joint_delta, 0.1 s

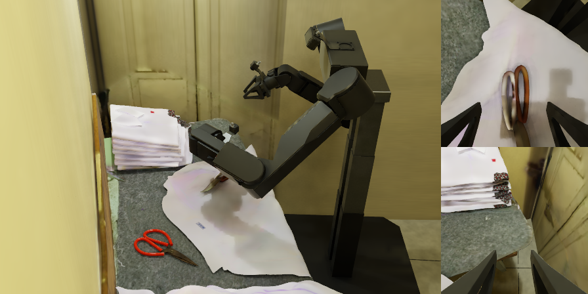R joints 19 9 -7 -140 -10 -3 63, 411 -250 157, 85 -2 -53, -2 -100 0, 40. L joints 53 -25 -62 76 57 -89 -65, 480 80 71, -29 -34 -90, -75 66 -1, 76. Torso joints 80. Base. Camera 426 1639 1251, 4 -81 -58, -100 -5 0

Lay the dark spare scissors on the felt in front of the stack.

R500500500500500500500499 L483503518493329500657501 B500500500
